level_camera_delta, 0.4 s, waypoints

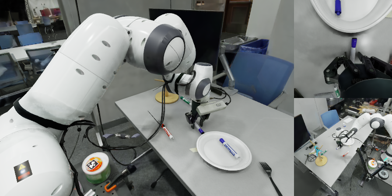R 232 610 717, 0 100 0, -95 0 -31, 48. Camera 622, -3 51 86, 100 6 0

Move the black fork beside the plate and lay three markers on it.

R498498499500500500500
